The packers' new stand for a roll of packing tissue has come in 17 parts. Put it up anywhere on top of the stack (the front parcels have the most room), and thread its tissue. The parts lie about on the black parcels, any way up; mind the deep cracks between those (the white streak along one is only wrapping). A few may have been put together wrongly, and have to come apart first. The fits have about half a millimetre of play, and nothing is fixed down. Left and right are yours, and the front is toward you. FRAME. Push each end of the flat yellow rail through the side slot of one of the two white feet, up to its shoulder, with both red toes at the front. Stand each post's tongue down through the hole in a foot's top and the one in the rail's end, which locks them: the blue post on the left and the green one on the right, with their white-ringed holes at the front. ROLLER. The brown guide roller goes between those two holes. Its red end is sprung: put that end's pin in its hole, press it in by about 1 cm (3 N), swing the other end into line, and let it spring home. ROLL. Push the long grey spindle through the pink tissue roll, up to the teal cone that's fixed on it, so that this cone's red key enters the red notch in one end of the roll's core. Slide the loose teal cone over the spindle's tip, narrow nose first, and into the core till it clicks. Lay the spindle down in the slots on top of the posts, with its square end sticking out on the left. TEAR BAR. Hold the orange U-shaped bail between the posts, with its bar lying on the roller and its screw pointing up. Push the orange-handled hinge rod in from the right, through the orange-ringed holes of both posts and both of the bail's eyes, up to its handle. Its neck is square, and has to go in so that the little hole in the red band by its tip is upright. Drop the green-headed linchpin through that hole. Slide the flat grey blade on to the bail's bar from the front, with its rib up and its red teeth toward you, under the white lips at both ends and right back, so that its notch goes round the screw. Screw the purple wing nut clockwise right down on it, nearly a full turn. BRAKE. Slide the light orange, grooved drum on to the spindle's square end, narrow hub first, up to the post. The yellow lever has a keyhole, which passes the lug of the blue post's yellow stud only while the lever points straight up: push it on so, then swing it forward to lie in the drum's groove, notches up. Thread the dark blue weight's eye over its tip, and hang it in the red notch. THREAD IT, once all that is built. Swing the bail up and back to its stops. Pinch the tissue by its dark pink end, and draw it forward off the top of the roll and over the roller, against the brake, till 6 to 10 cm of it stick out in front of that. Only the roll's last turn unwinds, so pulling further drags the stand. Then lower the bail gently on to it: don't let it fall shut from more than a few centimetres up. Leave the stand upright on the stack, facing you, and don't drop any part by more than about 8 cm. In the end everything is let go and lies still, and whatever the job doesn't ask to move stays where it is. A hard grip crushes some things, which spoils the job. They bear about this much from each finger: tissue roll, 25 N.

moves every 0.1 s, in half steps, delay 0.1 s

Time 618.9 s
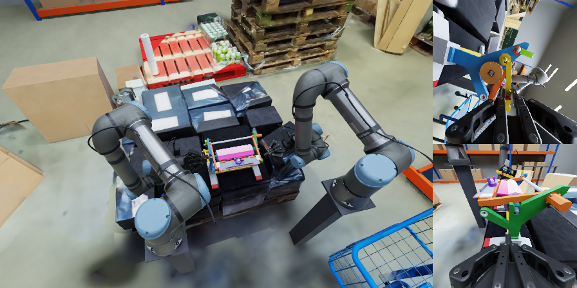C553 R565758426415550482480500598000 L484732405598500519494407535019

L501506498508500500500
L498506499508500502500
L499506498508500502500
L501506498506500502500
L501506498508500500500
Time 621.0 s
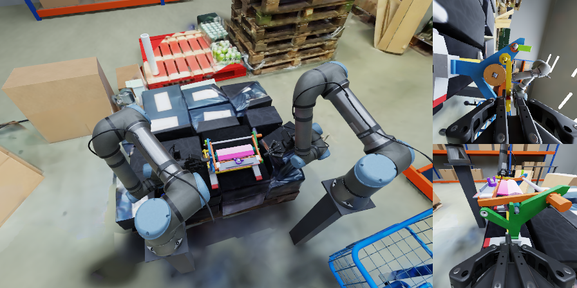C553 R565758426415550482480500598000 L484736403598500519497401513019

L500506500506500502500
L500506500508500502500
L500506500508500500500
L501506498508500502500
L501508498508500502500
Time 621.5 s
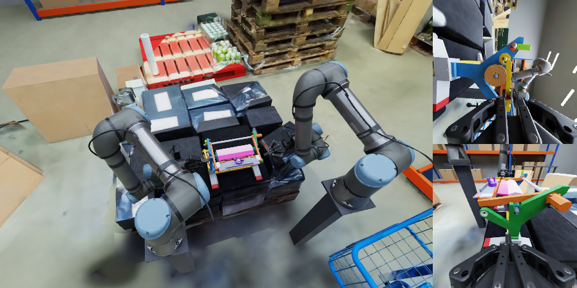C553 R565758426415550482480500598000 L484737403598500519498400508019

L501506498506500502500
L500506500506500500500
L500506500508500500500
L500508500508500502500
L501506498508500502500
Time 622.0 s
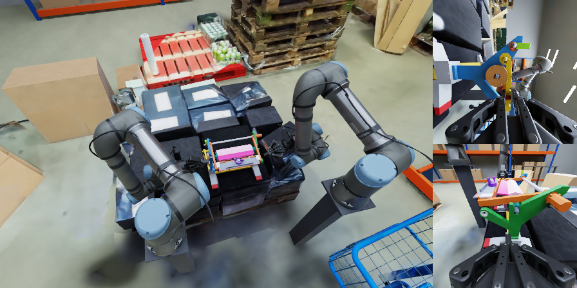C553 R565758426415550482480500598000 L484739403598500519499400502019

L501508498508500502500
L501504498
hold
hold
hold
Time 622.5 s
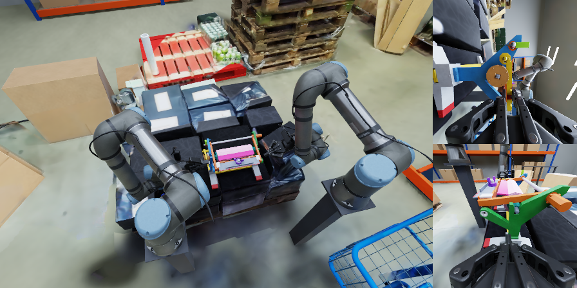C553 R565758426415550482480500598000 L484740403598500519500400498019

hold
L488502499500500500507
L478500496500500500507
L472500496500500500507
L474500495500500500515
L476500495500500500514
L478500496500500500514
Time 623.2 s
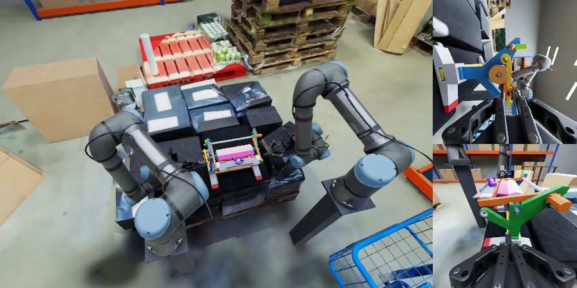C553 R565758426415550482480500598000 L480740402598500519500400498032

L480500496
L482500499
L484500499
L488500499
L488500499
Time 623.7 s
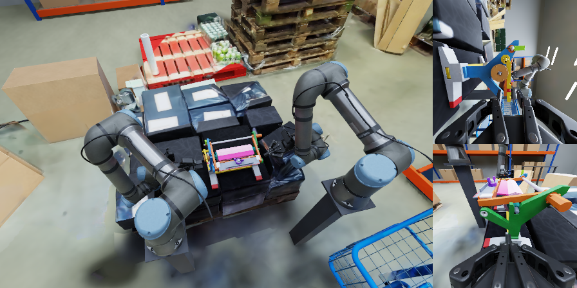C553 R565758426415550482480500598000 L476740401598500519500400498040

L488498499
L488498499
L490500499
L492500500
L492500500
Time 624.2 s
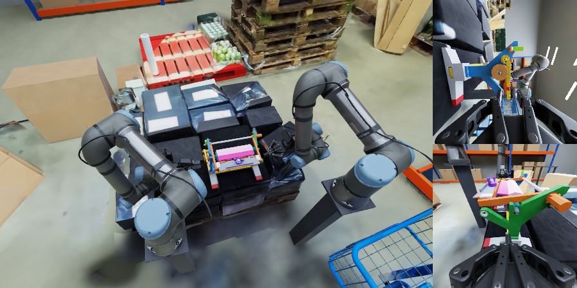C553 R565758426415550482480500598000 L473740400598500519500400498040

L492500500
L492500500
L494500500
L494500500
L494500500
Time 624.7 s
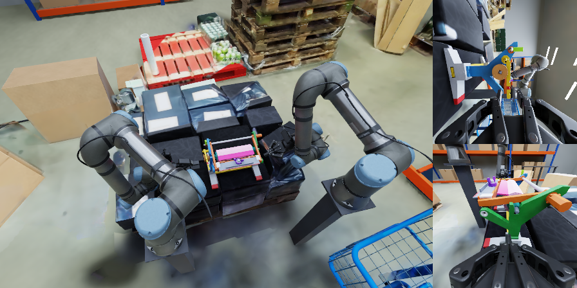C553 R565758426415550482480500598000 L472740400598500519500400498040

L494500500
L494498500
L494500500
L494500500
L494500498
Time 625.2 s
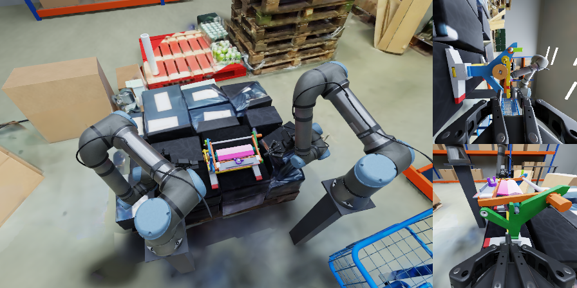C553 R565758426415550482480500598000 L471740400598500519500400498040

L494500498
L494500498
hold
hold
hold
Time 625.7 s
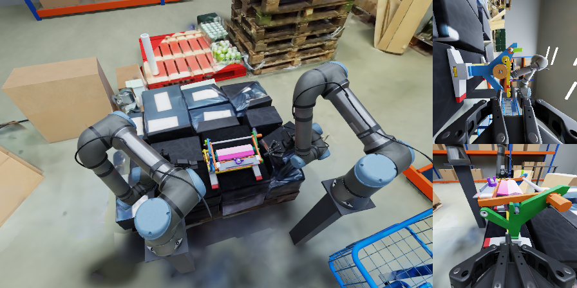C553 R565758426415550482480500598000 L470740400598500519500400498040

hold
L500500500502500501500
L502500494509504505500
L502500484520508510500
L503502474531514515500
L505504468540518520500
L503508461549522524500
L500512456557526527500
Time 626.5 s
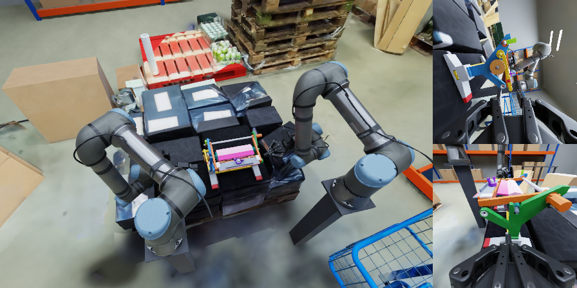C553 R565758426415550482480500598000 L470740395599507511509403477040

L495520451562532530500
L490526449566536531500
L482532447569542534500
L473536451572546533500
L463540454571552535500
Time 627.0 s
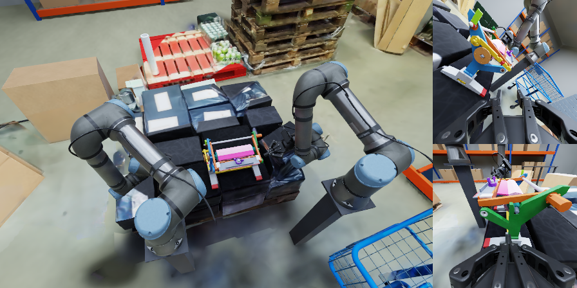C553 R565758426415550482480500598000 L468746384595530493517432429040

L454544458569556534500
L445546461567560536500
L434546469565562535500
L426542475560564536500
L420540483555564534500
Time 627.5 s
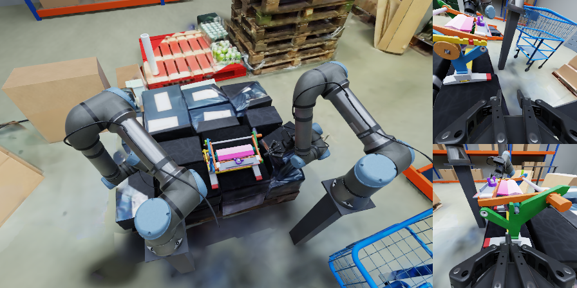C553 R565758426415550482480500598000 L455756375575563478488481403040

L416534488548564535500
L412528496541562532500
L413520498534560533500
L414514502529556531500
L420508504525550530500
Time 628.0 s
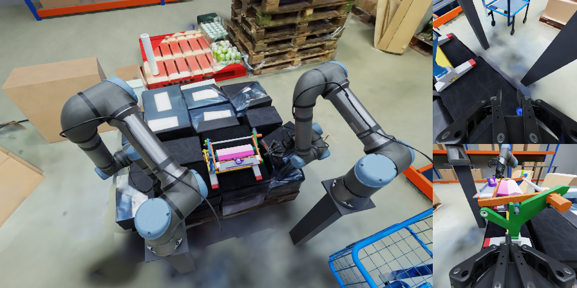C553 R565758426415550482480500598000 L436763373543587475444504418040

L427502508519544526500
L438498507515538521500
L450496509510532517500
L463498506507522512500
L478498504504514509500
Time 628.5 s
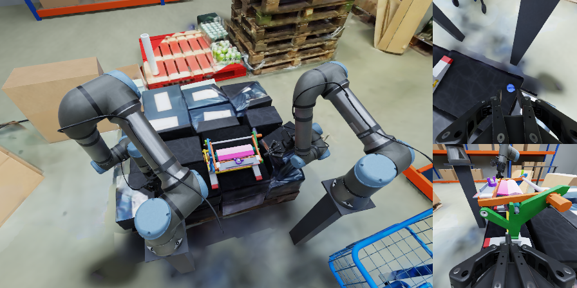C553 R565758426415550482480500598000 L421763374518596478420501440040

L489500501503506505500
hold
hold
hold
hold
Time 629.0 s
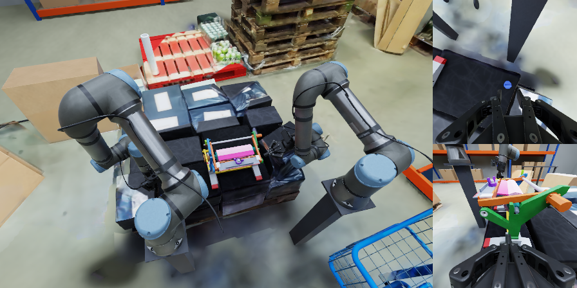C553 R565758426415550482480500598000 L418763375514597478418499443040

L502510499
L504522495
L506530493
L504528493499502498500
L504524495
L503522497
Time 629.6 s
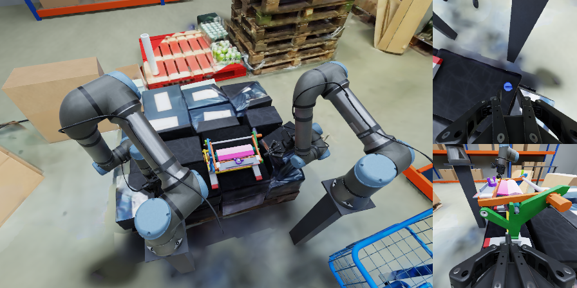C553 R565758426415550482480500598000 L419768374515596478417500444040

L505522497
L503520497
L503518497
L503516497
L503512497
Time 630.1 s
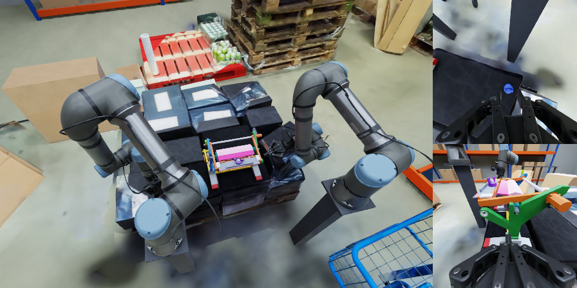C553 R565758426415550482480500598000 L420772373515596478417500444040

L503512497
L503510497
L503512497
L501510496
L501510496
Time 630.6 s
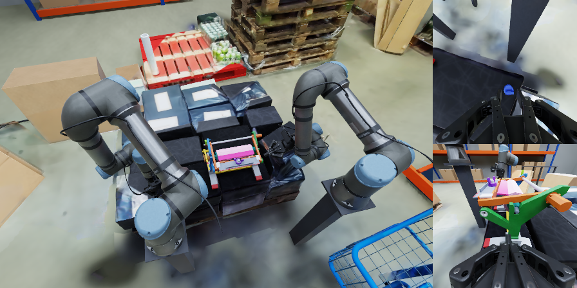C553 R565758426415550482480500598000 L420774373515596478417500444040

L501508498
L502508499
L502508499
L502508499
L502506499
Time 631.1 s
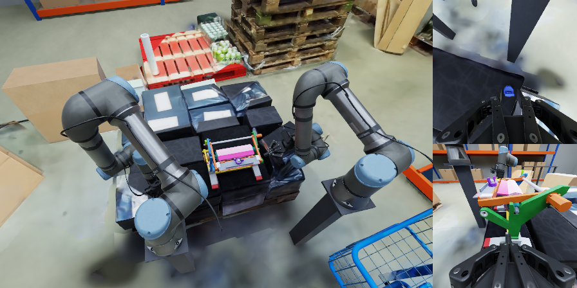C553 R565758426415550482480500598000 L420776372515596478417500444040

L501506498
L501506498
L502506499
L502506499
L501508498
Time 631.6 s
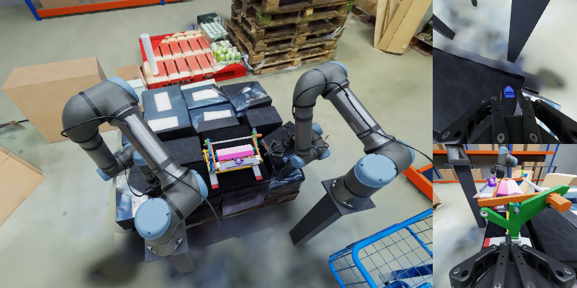C553 R565758426415550482480500598000 L421777372515596478417500444040

L501508498
L501508498
L501504498
hold
hold
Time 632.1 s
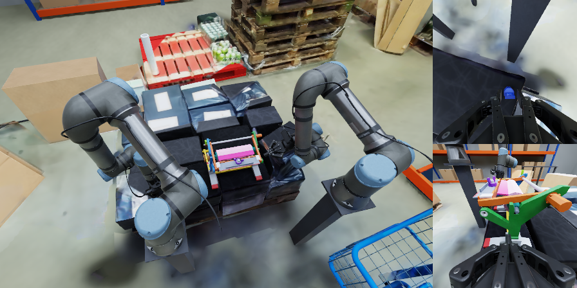C553 R565758426415550482480500598000 L421778372515596478417500444040

hold
L501502498500500500460
L501500498500500500460
L502500501500500500461
L502500501498500499477
L500500500498500499479
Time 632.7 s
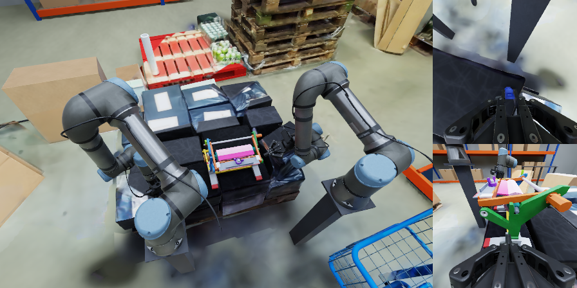C553 R565758426415550482480500598000 L421778372515596478417500444021

L500500500500502500479
L500500500500500500479
hold
hold
hold
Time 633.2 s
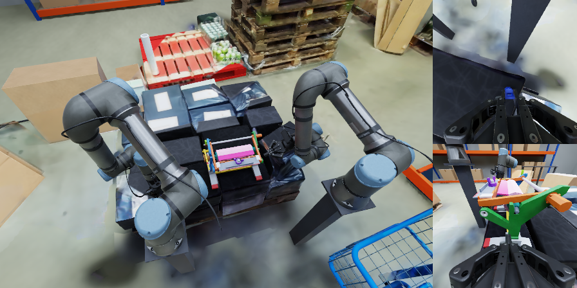C553 R565758426415550482480500598000 L421778372515596477417500444021

hold
L500488500
L500476500
L500466500
L500466500
L500466500
L500466500
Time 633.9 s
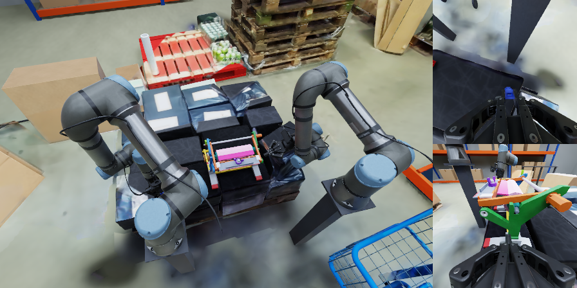C553 R565758426415550482480500598000 L421773372515596477417500444021

L500466500
L499466502
L499466502
L500466500
L500478500
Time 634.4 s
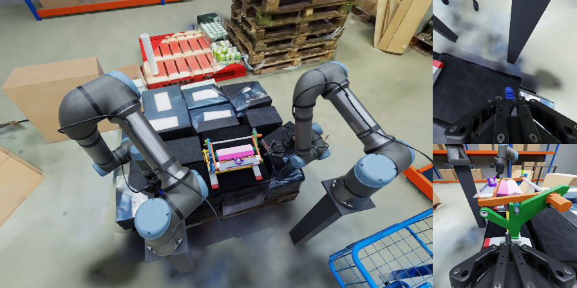C553 R565758426415550482480500598000 L421765372515596477417500444021

L500490500
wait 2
L499498502502502501490
L503498503502508501490
L507496506504516501490
L512494510504526499490
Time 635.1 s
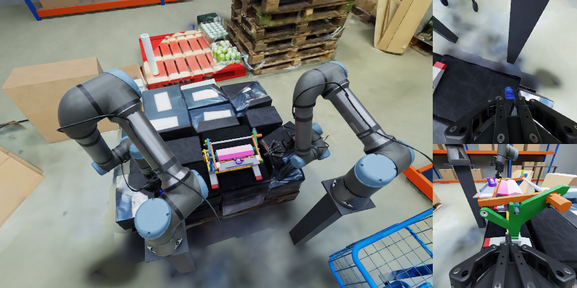C553 R565758426415550482480500598000 L421763372514596478415500447021

L517492513506534500490
L523490515506542500490
L527488516506550500490
L530486517509556498490
L534486518509562498490
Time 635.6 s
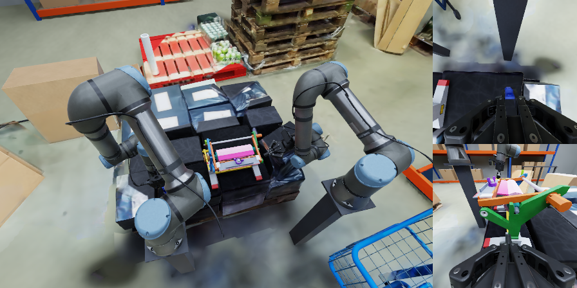C553 R565758426415550482480500598000 L426761375508597479403503475021

L538484519509568498490
L542484520509572498490
L546482521509576498490
L550480521510580501490
L555480520508584500490
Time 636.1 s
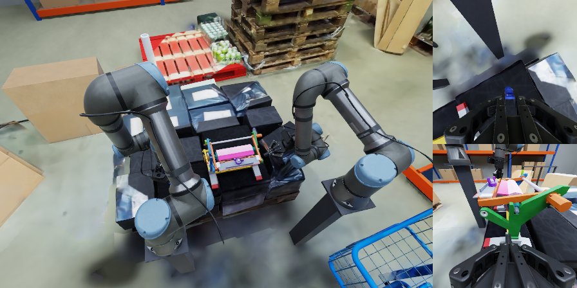C553 R565758426415550482480500598000 L436758379499599484405504531021

L558478517508586500490
L558480515508586500490
L561478511508588502490
L562478509508588502490
L564478508505588504490
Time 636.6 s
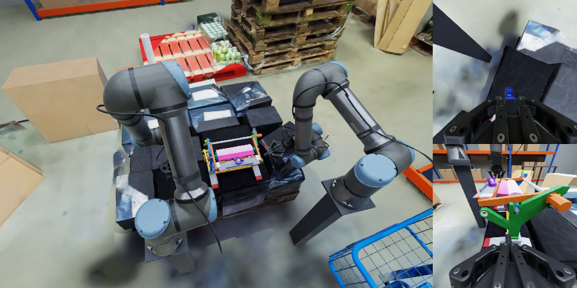C553 R565758426415550482480500598000 L449753383491599494446500584021

L563478504505586504490
L564478502505584504490
L563478499505582504490
L561478497505580505490
L560480494505576505490
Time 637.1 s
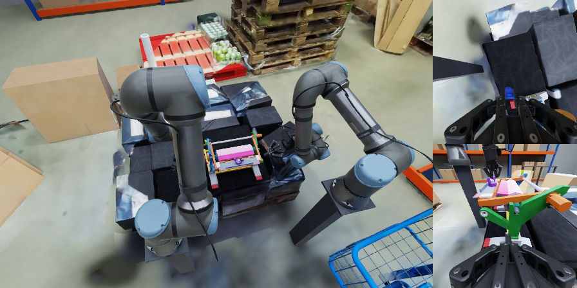C553 R565758426415550482480500598000 L464748383488599506511496599021

L554480493505570505490
L552482492505566505490
L549484489505560505490
L543486489505554505490
L536488490505548505490
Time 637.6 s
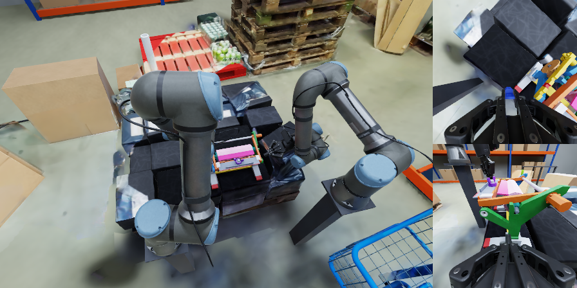C553 R565758426415550482480500598000 L476744381490598515561494579021

L531488492503540505490
L525490493503532505490
L518494495501524504490
L509496496501514502490
L504498499
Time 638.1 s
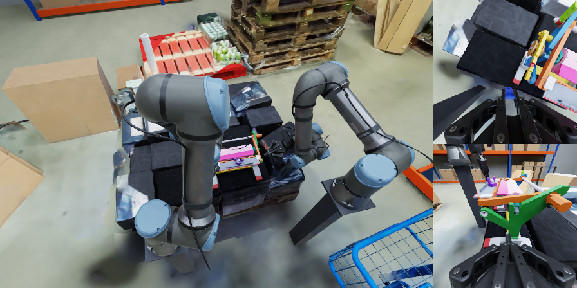C553 R565758426415550482480500598000 L482742379491598520580495559021

hold
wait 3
L507498506501516502490
L513498514503532505490
L511498513503528505490
L509498513503528503490
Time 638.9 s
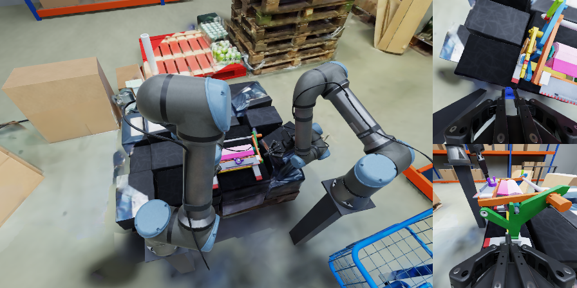C553 R565758426415550482480500598000 L484741380492597522587496549021

L509498513503528505490
L509498513503528505490
L506500514503524505490
L504502514501526502490
L506500514503528505490
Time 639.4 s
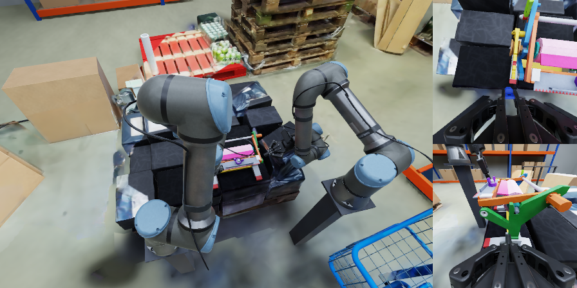C553 R565758426415550482480500598000 L486741383494597525595499530021

L502500509501518502490
L500500508501508502490
L497502510
L499504512
L497504510
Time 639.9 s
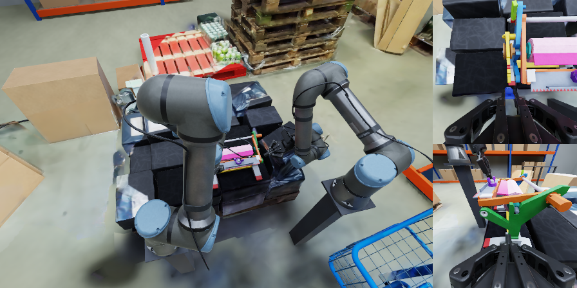C553 R565758426415550482480500598000 L486741386495596527598500520021

L495504509
L496502507
L496502505
L498502506
L498502506
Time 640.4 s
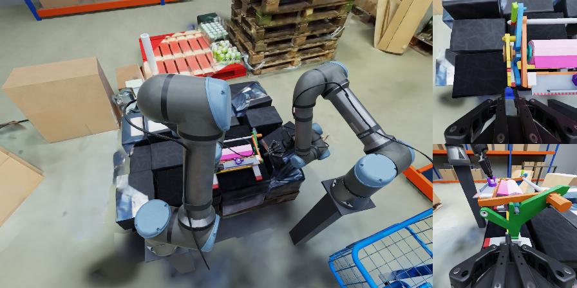C553 R565758426415550482480500598000 L486742388495596527598500520021

L498504506
L498502506
L496502505
L498502506
L497504503
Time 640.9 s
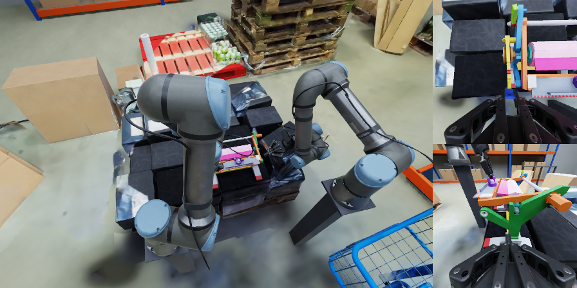C553 R565758426415550482480500598000 L485742389495596527598500520021

L499504504
L498502506
L498502506
L498502506
L497502503
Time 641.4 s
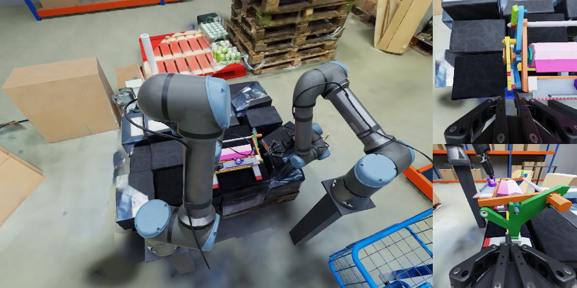C553 R565758426415550482480500598000 L485742390495596527598500520021

hold
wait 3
L499502502
L501502502499498502490
L501500504499496504490
L500498506499496504490
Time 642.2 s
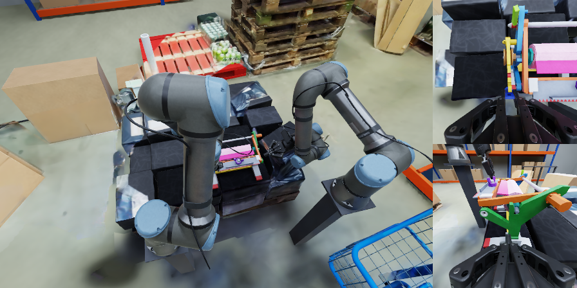C553 R565758426415550482480500598000 L485743391494596527598501520021

L500500506
hold
hold
hold
hold
L500498500
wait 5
L501500504
L500500508
L499500510
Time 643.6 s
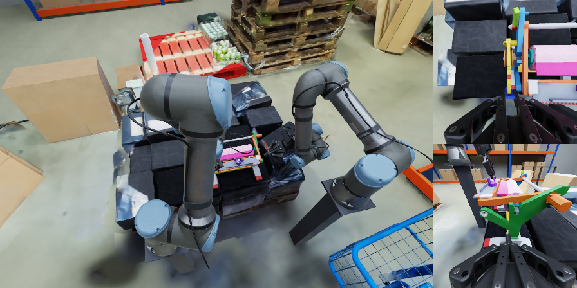C553 R565758426415550482480500598000 L485742392492596526598502522021

L497500510
L497500510
L497500512
L497502512
L496502515
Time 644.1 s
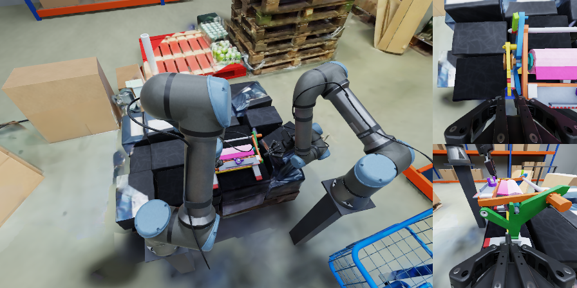C553 R565758426415550482480500598000 L485742394492596526598502521021

L497502510
L497500512
L497500510
L497500512
L497502510
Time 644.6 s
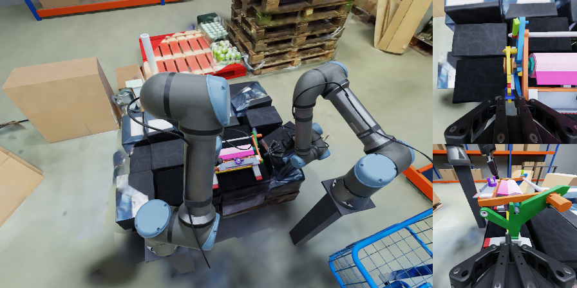C553 R565758426415550482480500598000 L484742397492596526598502521021

L497502510
L497502510
L498502508
L498502508
L498500508
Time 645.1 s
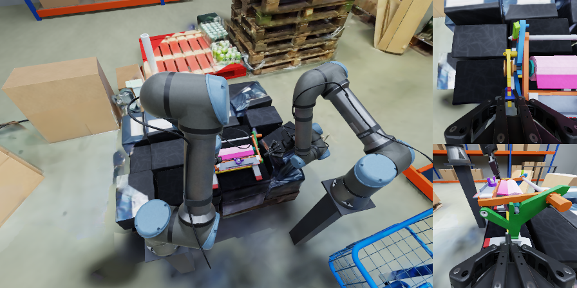C553 R565758426415550482480500598000 L484742398492596526598502521021

L498500508
L498500508
L500502506
L499502504
L499502504
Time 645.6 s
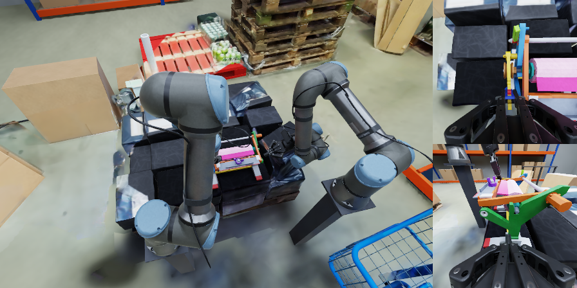C553 R565758426415550482480500598000 L483742400492596526598502521021

L499502504
L498500506
L498500506
L498500508
L498502508
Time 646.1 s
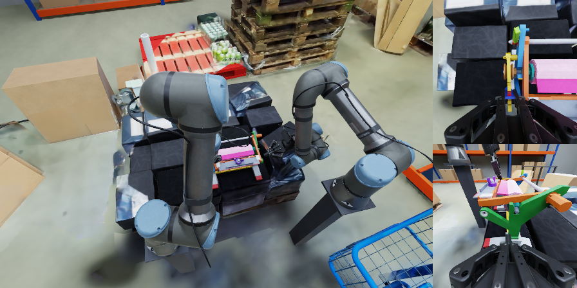C553 R565758426415550482480500598000 L483742401492596526598502521021

L498502506
L499502504
hold
L499502504
hold
hold
